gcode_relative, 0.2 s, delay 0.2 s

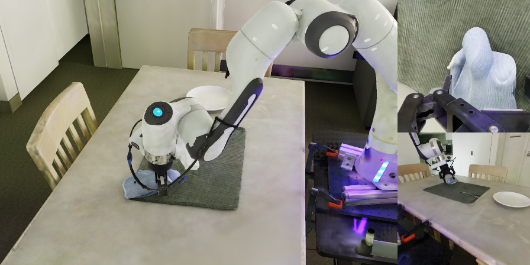R 658 180 23, 13 -32 -94, -35 87 -35, 88. Camera 349 1113 892, 16 -80 -57, -98 -21 1

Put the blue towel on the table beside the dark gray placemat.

G91 G1 X-0.6 Y-0.1 Z0.3 A0.0 B0.0 C0.0 S43.8
